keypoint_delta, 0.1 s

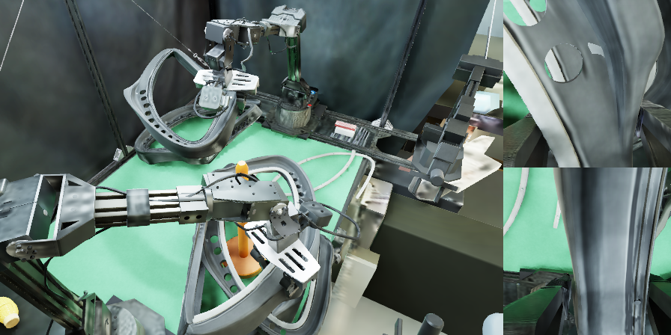R -49 447 713, 8 98 18, -96 2 27, 44. L 55 568 292, 12 99 -3, 62 -10 -78, 55. Camera 723, 0 68 73, 100 -1 0

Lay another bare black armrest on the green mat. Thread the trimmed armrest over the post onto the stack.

R534488492443503518526500486 L498510500469505533520495471
